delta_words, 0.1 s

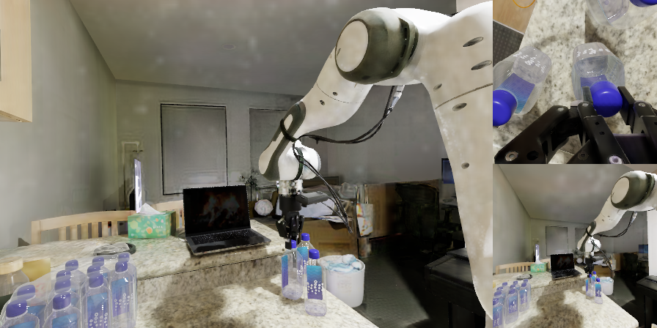R 143 268 807, 0 100 -1, -70 -1 -71, 31. Camera 439, 0 -1 100, 100 3 0

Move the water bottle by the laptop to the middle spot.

R left 1 up 1 near 2 tipaway 0 close 31
